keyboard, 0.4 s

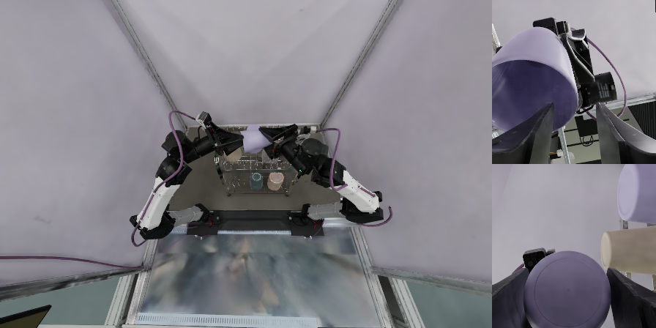R 50 429 364, -51 3 86, 6 100 0, 67. L -35 397 324, 89 -13 43, -5 -98 -19, 36. Camera 960, -3 87 50, 100 3 0

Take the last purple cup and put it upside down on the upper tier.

R> a1 f2 w3 x41 L> a32 f3 s15 e2 x1
